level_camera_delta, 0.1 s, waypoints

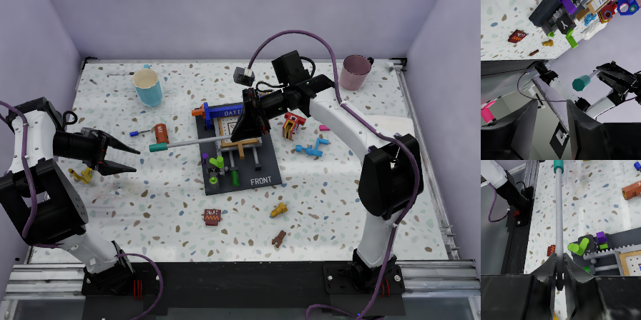R -17 729 469, -92 31 -22, -7 43 90, 10. L -259 750 410, 77 62 14, 29 -54 79, 37. Camera 949, 0 88 48, 100 0 0

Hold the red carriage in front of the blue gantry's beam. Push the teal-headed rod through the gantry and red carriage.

R500501500501501501490 L503496513482479478501
